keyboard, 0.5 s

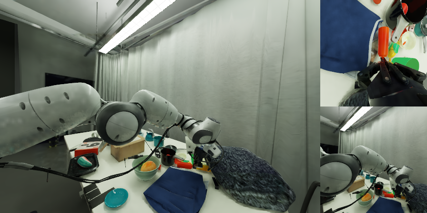R 235 402 622, -15 94 31, 16 -29 94, 5. Camera 449, 0 4 100, 100 -3 0

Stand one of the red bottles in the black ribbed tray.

> d12 r45 s30 i11 q7 j1 x5
